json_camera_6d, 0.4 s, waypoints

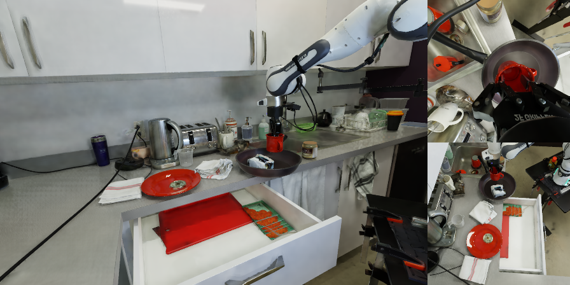R 311 -19 953, 7 97 25, -6 26 -96, 51. Camera 381, -7 -97 -25
{"arm": {"position": [0.311, -0.019, 0.953], "rotation": [0.996, -0.053, -0.075, -0.059, 0.256, -0.965], "gripper": 0.051}}

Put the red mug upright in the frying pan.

{"arm": {"position": [0.310, 0.018, 0.968], "rotation": [0.996, -0.052, -0.074, -0.059, 0.257, -0.965], "gripper": 0.072}}
